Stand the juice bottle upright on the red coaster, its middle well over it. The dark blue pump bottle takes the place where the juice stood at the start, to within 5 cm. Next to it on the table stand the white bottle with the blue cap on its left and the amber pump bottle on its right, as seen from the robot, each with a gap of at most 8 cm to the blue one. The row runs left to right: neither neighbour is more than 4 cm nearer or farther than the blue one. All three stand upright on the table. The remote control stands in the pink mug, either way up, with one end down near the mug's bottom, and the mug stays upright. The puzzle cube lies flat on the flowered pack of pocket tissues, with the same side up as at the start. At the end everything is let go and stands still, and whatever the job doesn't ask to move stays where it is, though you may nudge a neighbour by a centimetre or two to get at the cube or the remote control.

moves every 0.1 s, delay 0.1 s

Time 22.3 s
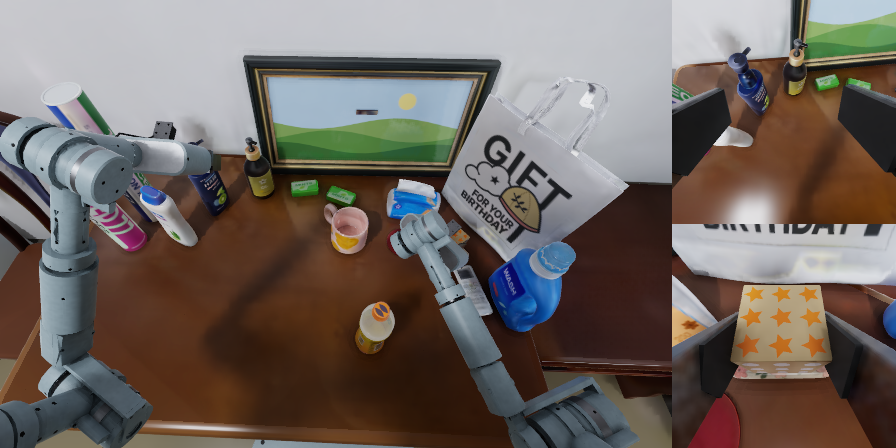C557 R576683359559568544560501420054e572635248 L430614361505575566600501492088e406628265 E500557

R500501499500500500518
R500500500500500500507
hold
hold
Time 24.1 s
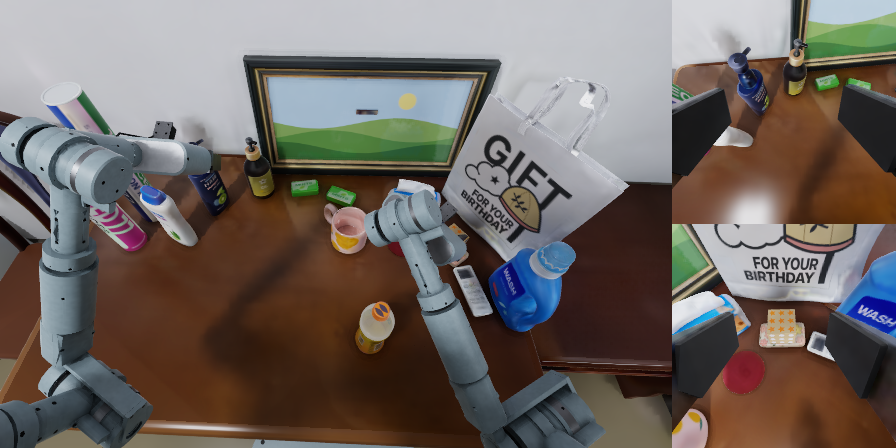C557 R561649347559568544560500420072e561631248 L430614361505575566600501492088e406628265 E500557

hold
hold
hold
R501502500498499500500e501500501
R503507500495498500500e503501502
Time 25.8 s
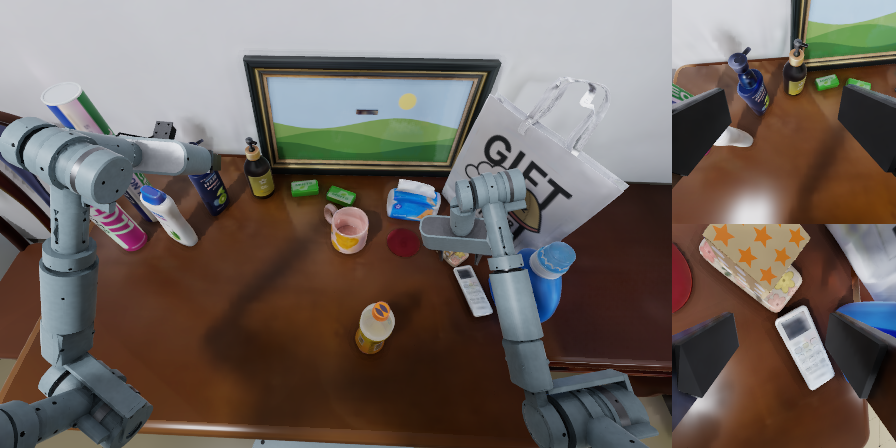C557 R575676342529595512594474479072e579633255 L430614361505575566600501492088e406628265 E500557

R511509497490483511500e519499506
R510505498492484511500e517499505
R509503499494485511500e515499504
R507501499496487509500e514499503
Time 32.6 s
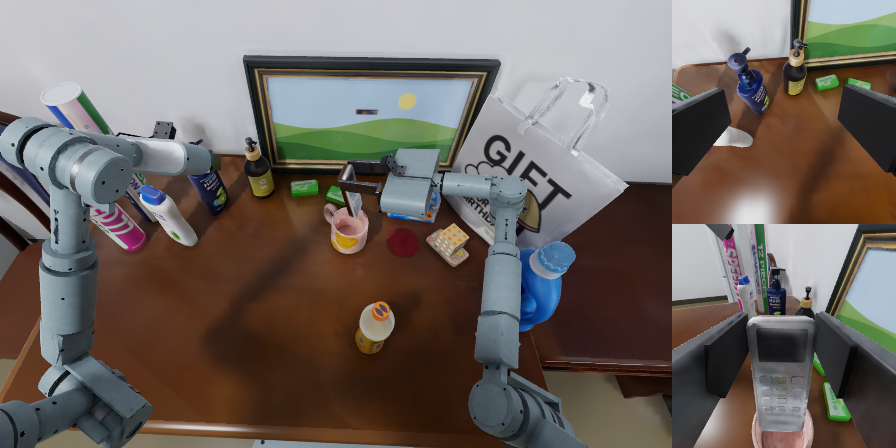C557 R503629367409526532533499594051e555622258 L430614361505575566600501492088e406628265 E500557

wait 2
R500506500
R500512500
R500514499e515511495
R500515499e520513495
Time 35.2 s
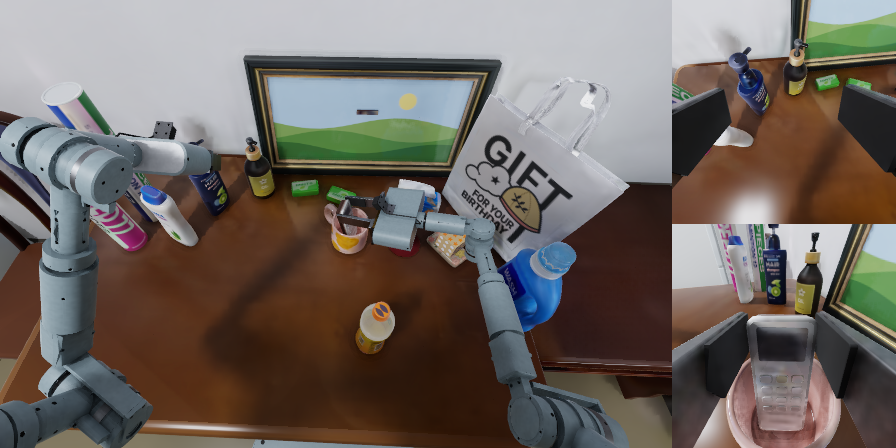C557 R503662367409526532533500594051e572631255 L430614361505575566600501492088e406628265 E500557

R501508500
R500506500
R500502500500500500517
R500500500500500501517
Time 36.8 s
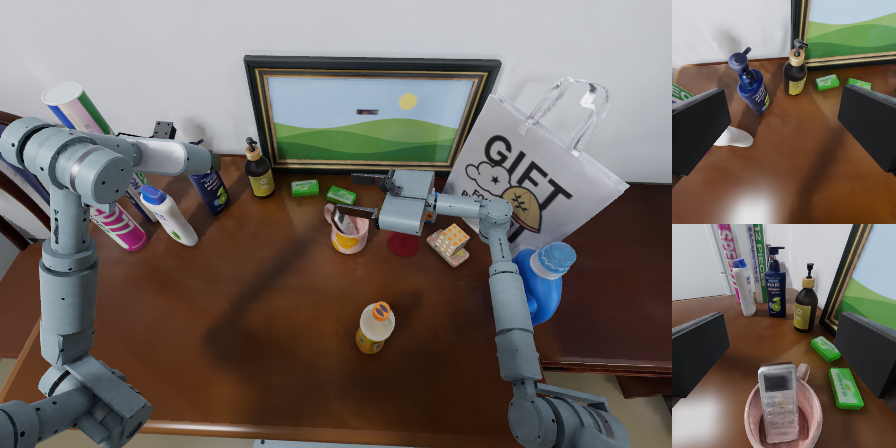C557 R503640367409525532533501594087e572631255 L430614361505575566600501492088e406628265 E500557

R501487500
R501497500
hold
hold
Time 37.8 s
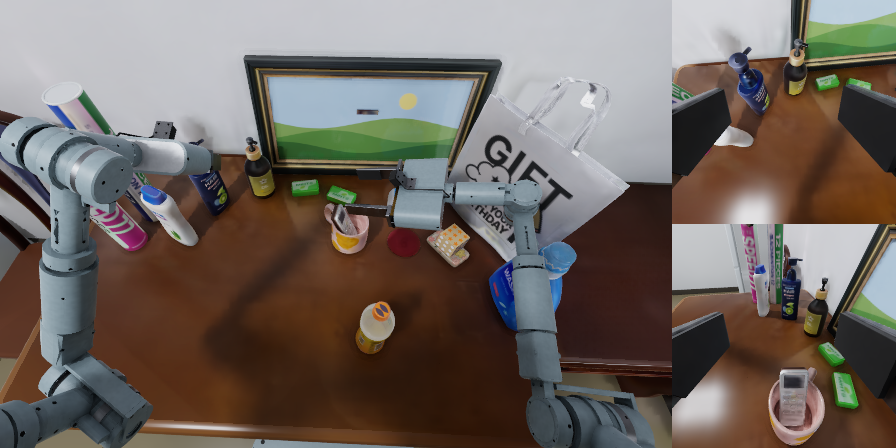C557 R510630351408535520520495598087e584633254 L430614361505575566600501492088e406628265 E500557

R529501407500480479500e552508488
R532512402498480477500e551506487
R533519408497483477500e545503487
R530518426498487481500e536501488
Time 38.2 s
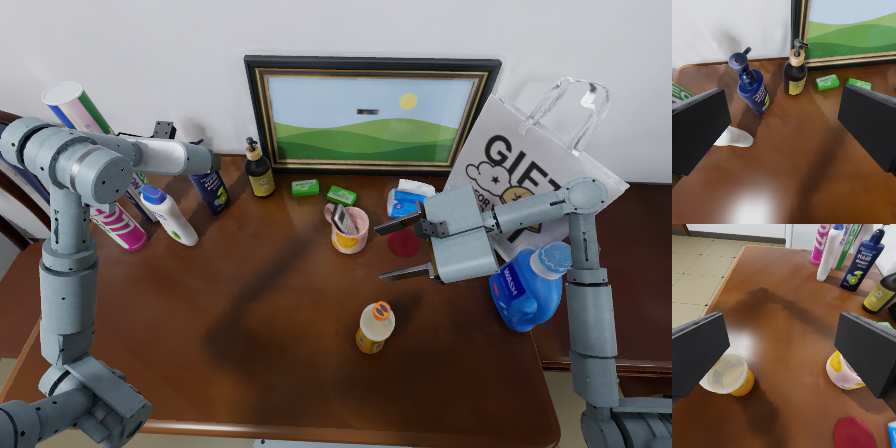C557 R523634311422563494489497599087e602636250 L430614361505575566600501492088e406628265 E500557

R521512455499492488500e522500492
R509506483499497495500e509500497
R501501497
hold
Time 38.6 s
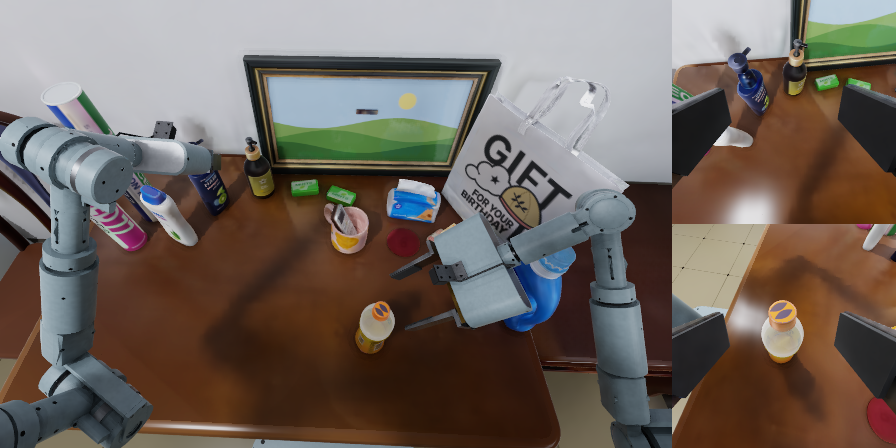C557 R528637300430570487482500598087e609636247 L430614361505575566600501492088e406628265 E500557

hold
hold
R496505499
R492509498
R491510497500500500494
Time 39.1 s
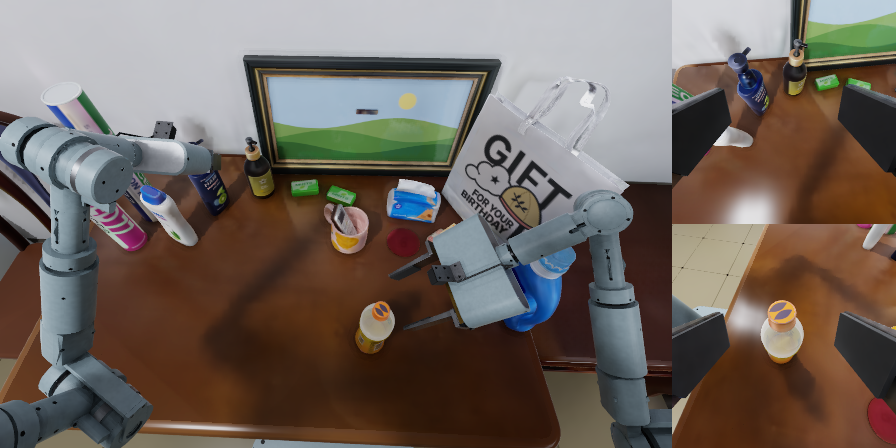C557 R528638300430571488482500598087e609637247 L430614361505575566600501492088e406628265 E500557

R491510498500500500494
R490510498500500500487
R490510498500499500487e488504492
R491510497500499500487e487505492
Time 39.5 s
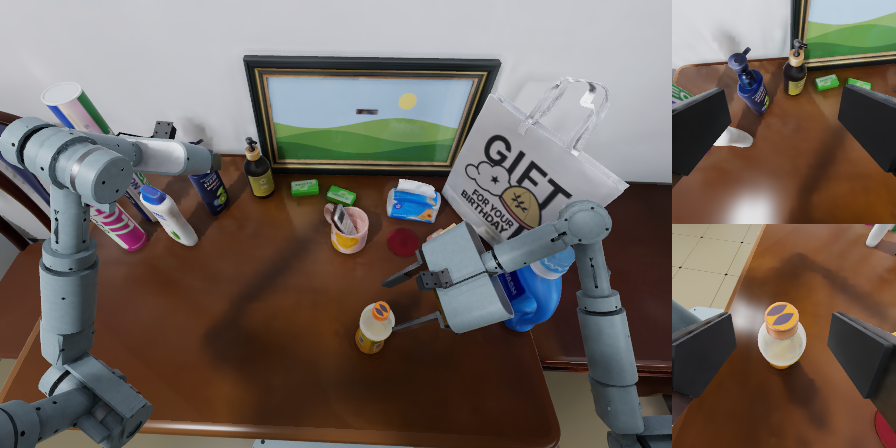C557 R523643299431571487482500598072e607638244 L430614361505575566600501492088e406628265 E500557

R489509497500500501489
R491508498500500500494
R492508498
R494506499
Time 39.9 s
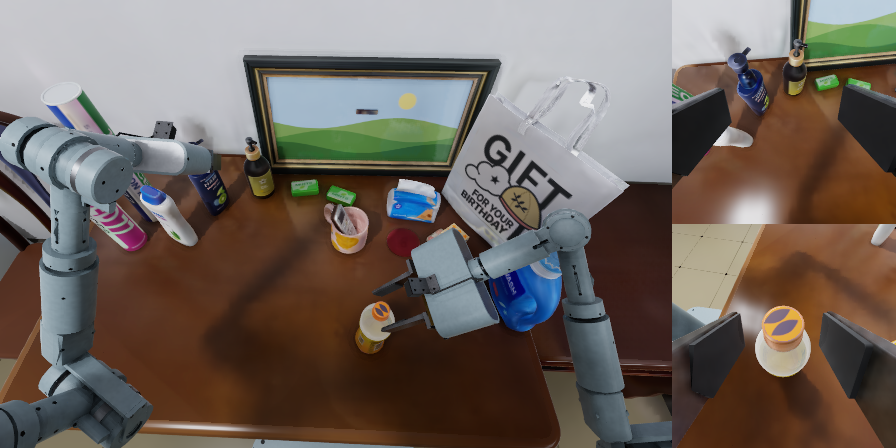C557 R520646298430571487482500598061e604639242 L430614361505575566600501492088e406628265 E500557

R496505499
R498502499500500500494
R499501499500500500494
R500500500500500500487
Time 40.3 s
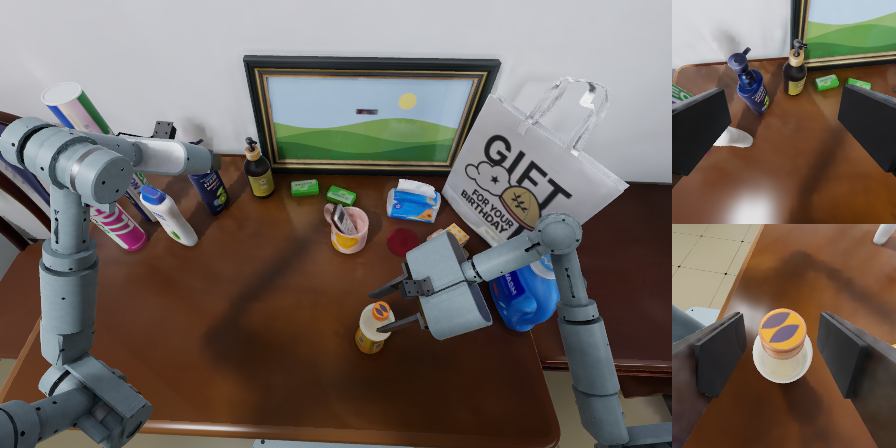C557 R519648298430571487482500598056e603640241 L430614361505575566600501492088e406628265 E500557

R500500500500500500487
R500500500500500500487
R500500500500500500487
R500500500500500500487
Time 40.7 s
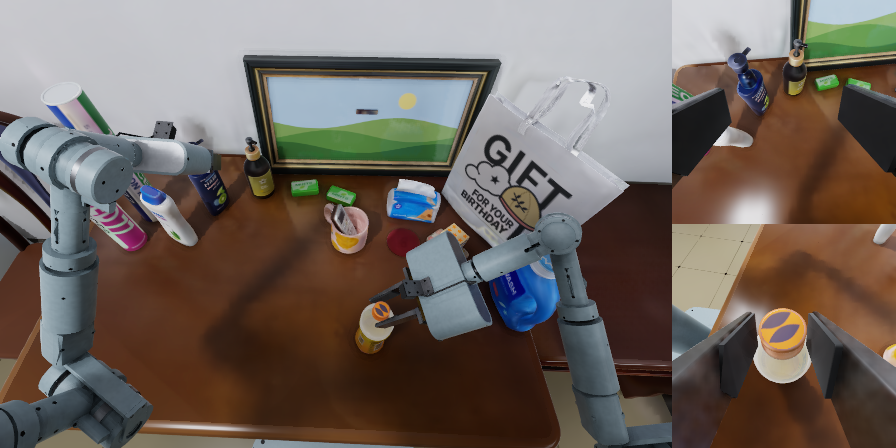C557 R519648298430571487482500598035e603640241 L430614361505575566600501492088e406628265 E500557

R500500500500500500487
R500500500500500500487
R500500500500500500494
R500500500500500500494
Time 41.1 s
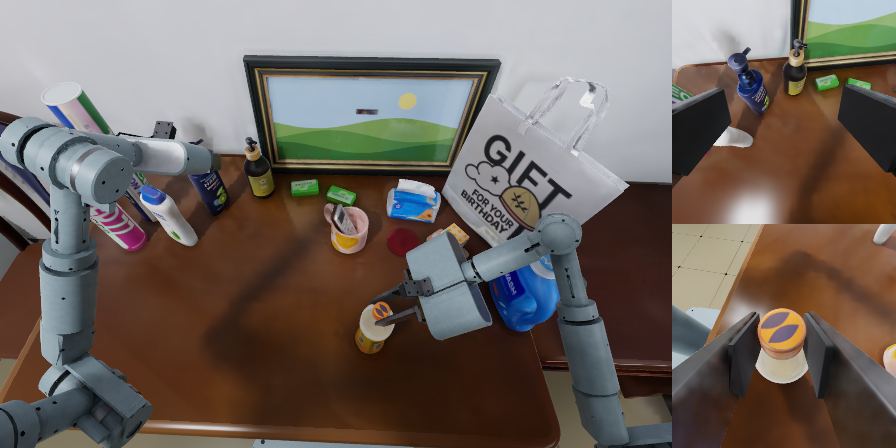C557 R519648298430571487482500598033e603640241 L430614361505575566600501492088e406628265 E500557

R500493500500500500494
R500486500500500500504
R499477501e489497510
R499471501e486496514
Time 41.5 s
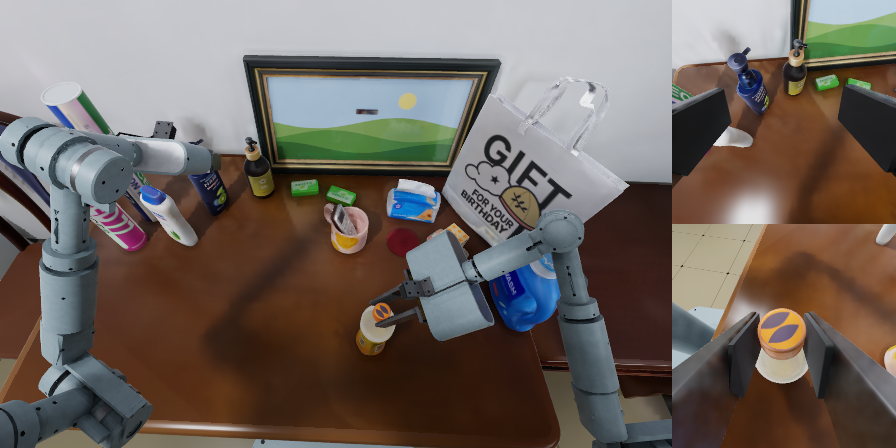C557 R519643297431571487482501598033e602639243 L430614361505575566600501492088e406628265 E500557

R499482501
R500495501
hold
hold
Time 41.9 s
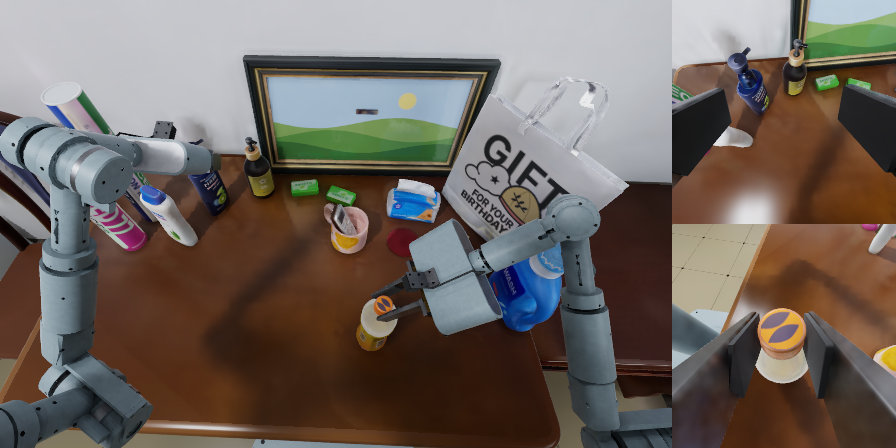C557 R518639297431571487482500598033e599638246 L430614361505575566600501492088e406628265 E500557

R501500511500504500500e499500501
R504500539500514500500e495498505
R512501572500525500500e492496509
R525501595501533501500e489494513
R538503604501537501500e487493514
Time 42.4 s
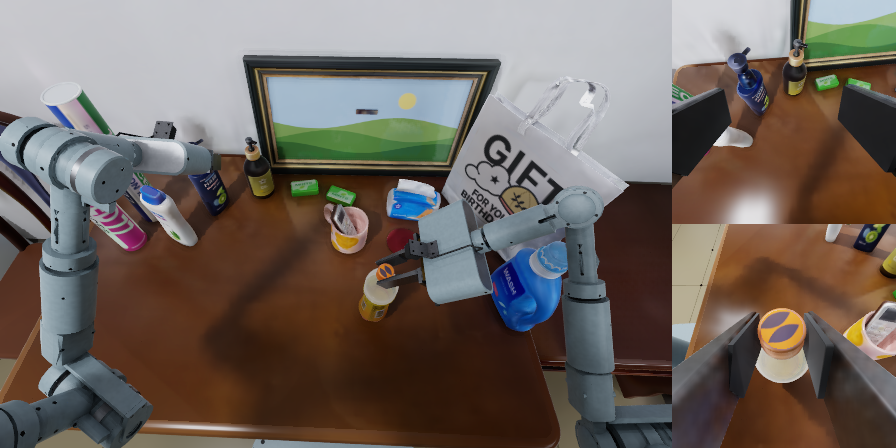C557 R522639319430571506509500600033e597637249 L430614361505575566600501492088e406628265 E500557

R547505599500537500500e487492515
R550506584499532500500e488492515
R544506562499525501500e491494512
R528504536499515501500e494496506
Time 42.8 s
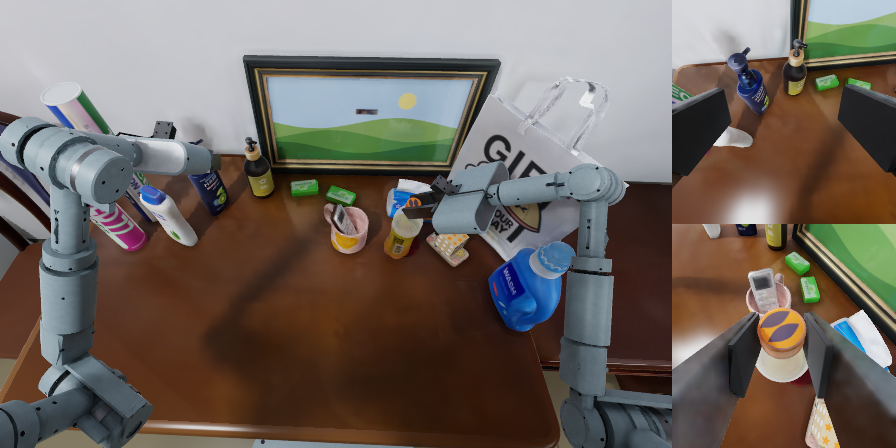C557 R541642358442571540556500583033e592634254 L430614361505575566600501492088e406628265 E500557

R511502513500506500500e498499502
R502500502
hold
hold
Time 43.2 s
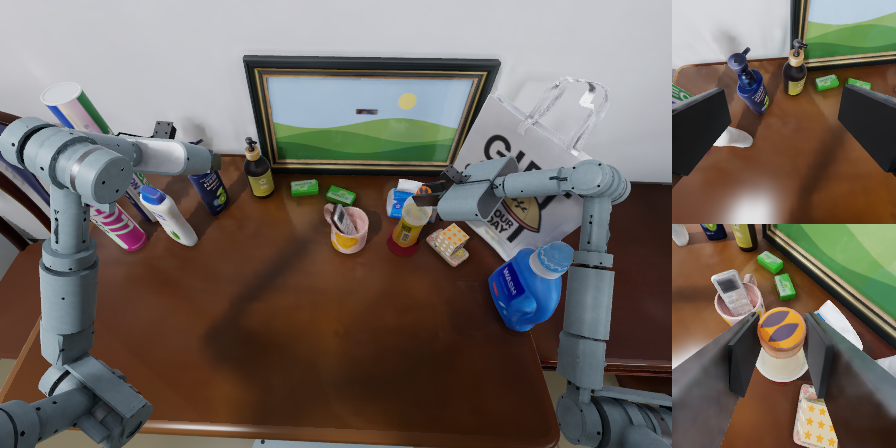C557 R546643364446571545564500577033e591634255 L430614361505575566600501492088e406628265 E500557

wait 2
R500506500
R500512500
R500513500
R500511500
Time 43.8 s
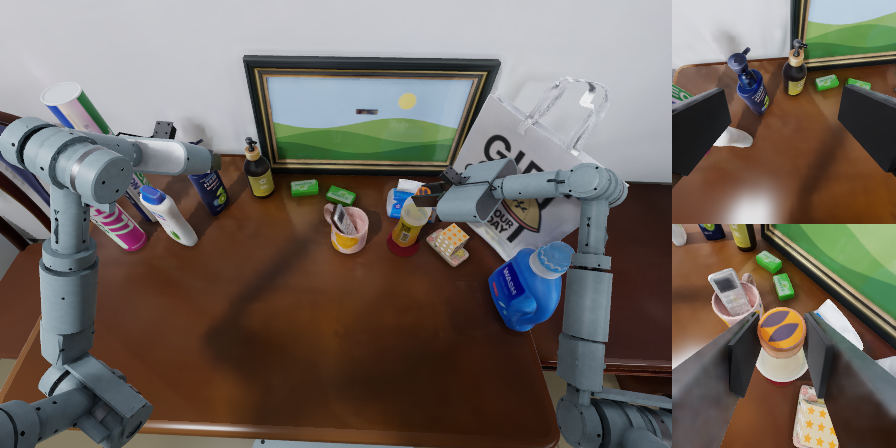C557 R546646365446571545564500577033e591634254 L430614361505575566600501492088e406628265 E500557

R500508499
R500505499
R500503500500499500522
R500501500500499500522
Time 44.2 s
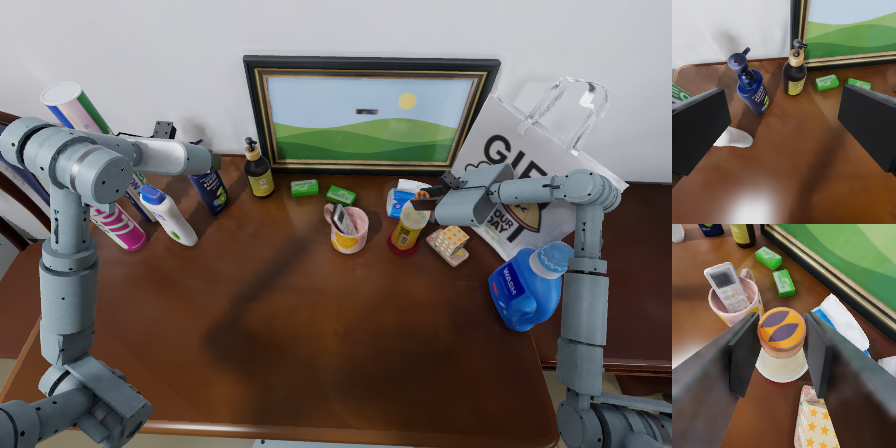C557 R546647365445571545564500577045e591635253 L430614361505575566600501492088e406628265 E500557

R500501500500500500510
hold
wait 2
R503497497
R507493494
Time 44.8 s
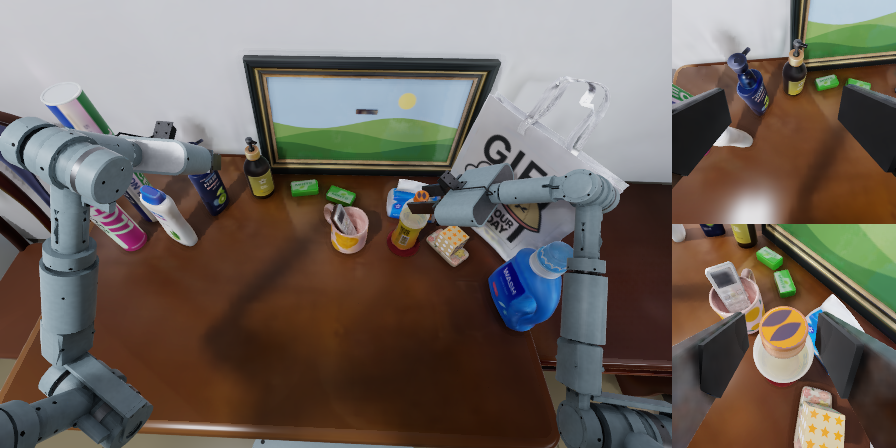C557 R546647364445570545563500577055e591635253 L430614361505575566600501492088e406628265 E500557

R515486488
R521481483e506501497
R526477480500501500533e508501497
R528474478500501500533
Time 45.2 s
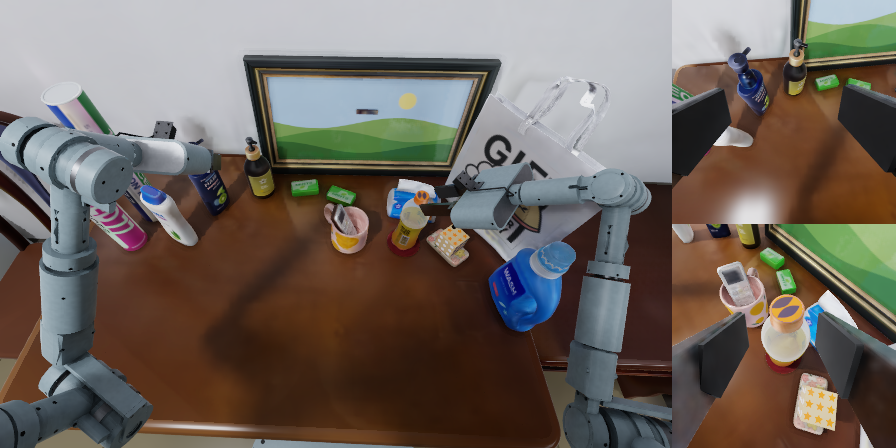C557 R554639357445571545563500578071e595635252 L430614361505575566600501492088e406628265 E500557

R530473478500500500517
R530473478
R524479482
R517485487
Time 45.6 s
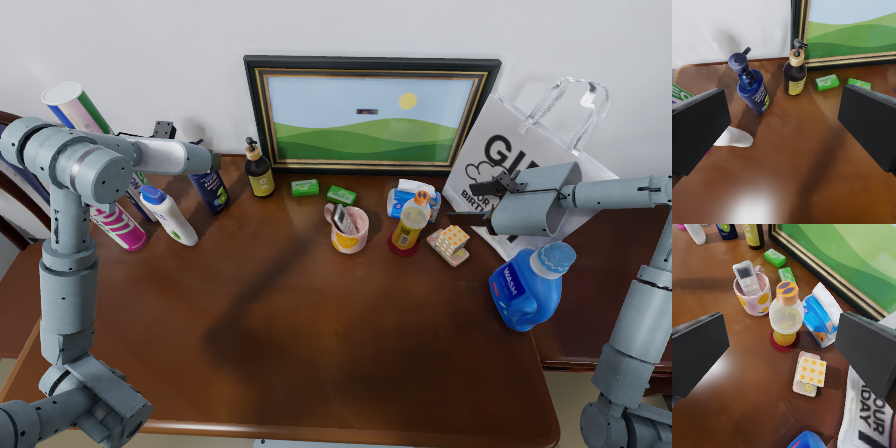C557 R566629348445571544563500577088e600635252 L430614361505575566600501492088e406628265 E500557

R509492494
R503498499
hold
hold
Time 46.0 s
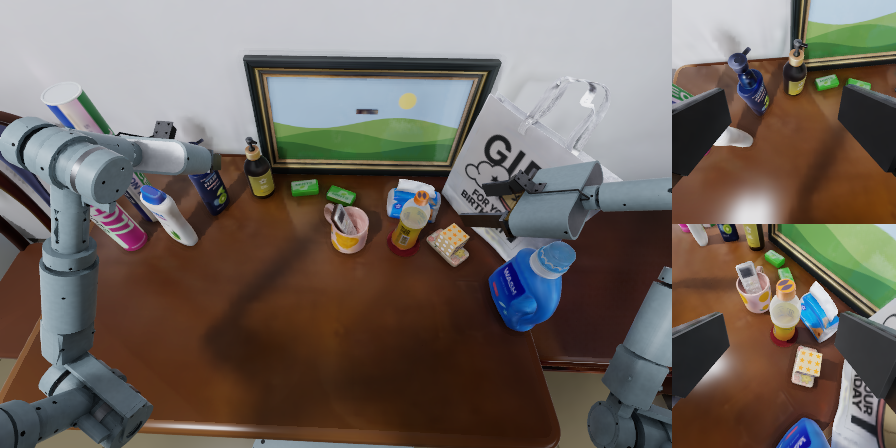C557 R567627347445570544563501578088e602635252 L430614361505575566600501492088e406628265 E500557

L501502503e501500501
L504507514501498500500e501500501
L508514527502496500500e501500501
L511522537503496500500e501499501
L513529543503496500500e501500501
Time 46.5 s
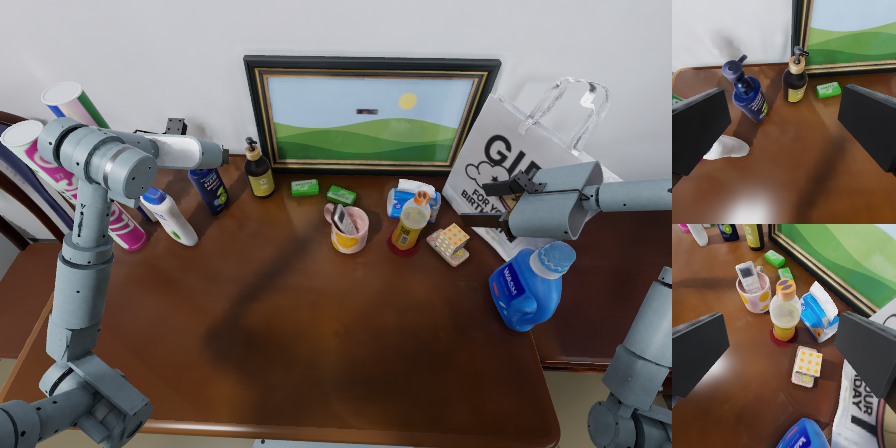C557 R567627347445570544563501578088e602635252 L432618369503573569600500496088e406628265 E500557

L514535545504496500500e501499501
L514540544504497500500e501500500
L514543539504498501500e501500501
L513542533503499501500e501500501
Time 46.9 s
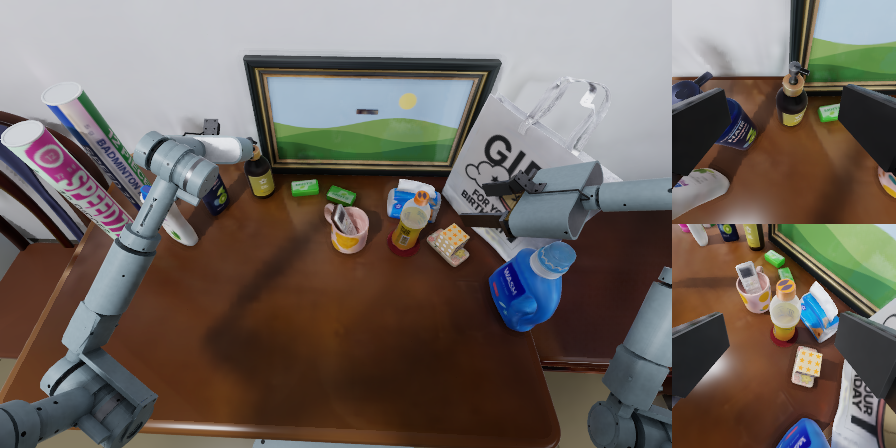C557 R567627346445570544563501578088e602635252 L439634391499567574600500501088e407628266 E500557

L511538525502500501500e501500501
L508531518502500500500e500500500
L505519510e500500500
L501508503e500500500
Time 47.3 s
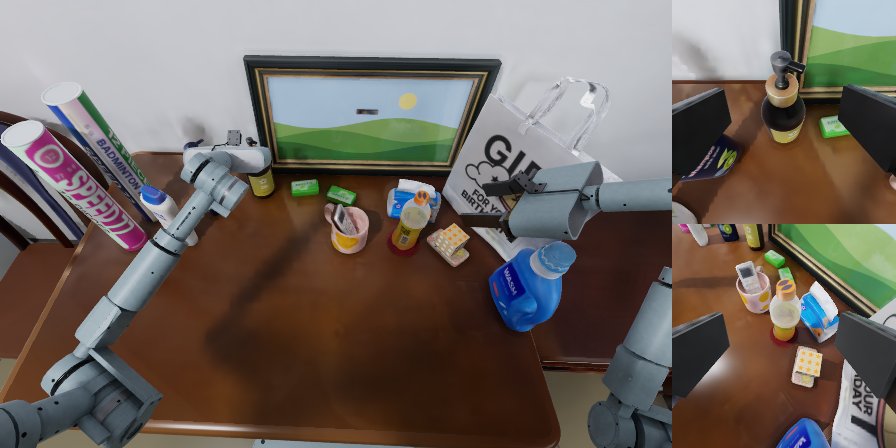C557 R567627346445570544563501578088e602635252 L443647399499565576600500501088e407628266 E500557

hold
hold
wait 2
L499502504500504500500
L497504509500508500500
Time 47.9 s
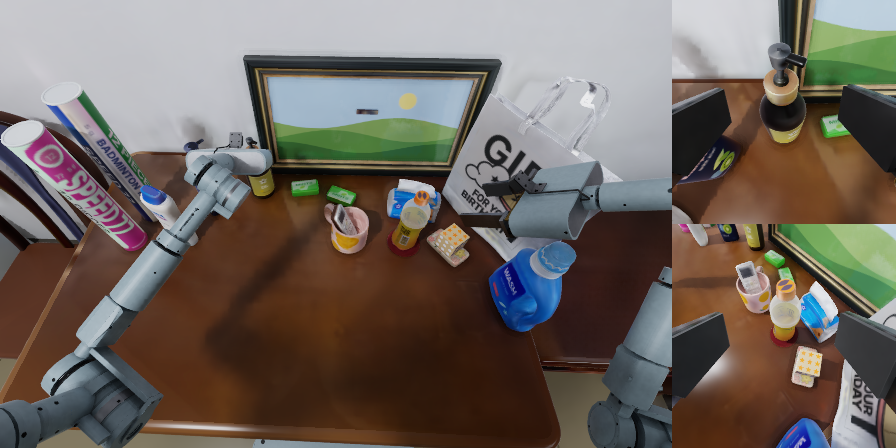C557 R567627346445570544563501578088e602635252 L444648399501565576600500498088e405628266 E500557

L495506511500508500500
L496506510500506500500
L497507510500504501494
L499507510500503501494
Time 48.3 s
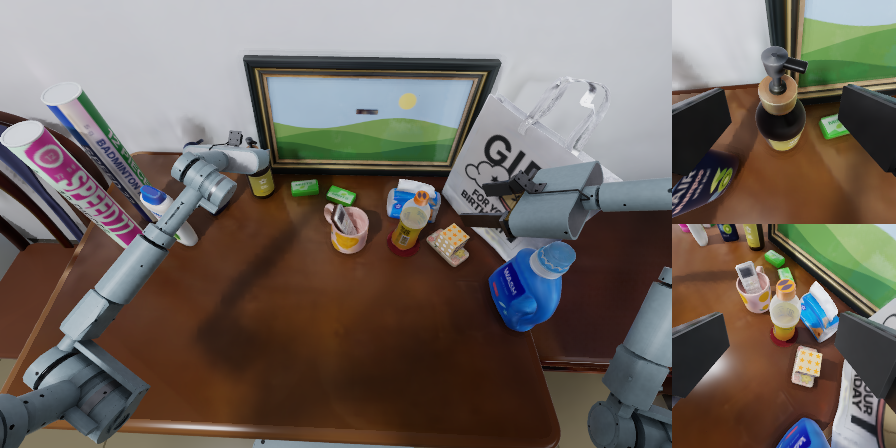C557 R567627346445570544563501578088e602635252 L442651403509565576599500489084e401626268 E500557

L500507510500502500487
L500508510500501500487
L500508509500500500489
L501508509500500500493
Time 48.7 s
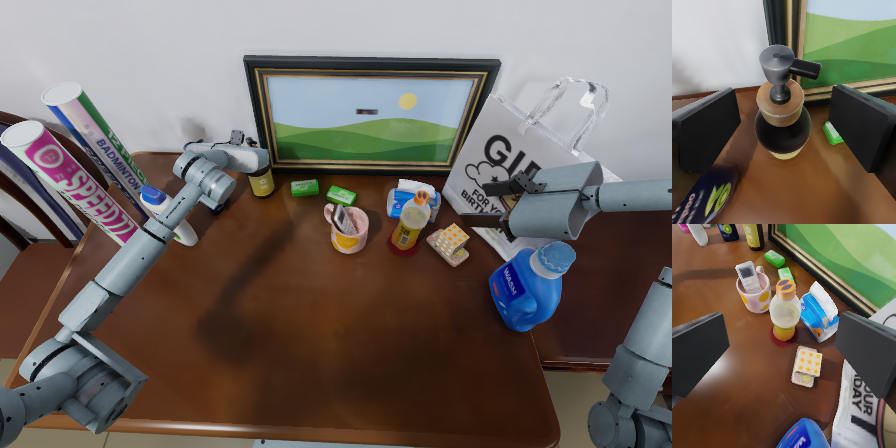C557 R567627346445570544563501578088e602635252 L442654408510565576599501487068e400624270 E500557

L501507508
L501506507
L501505505
L501504504
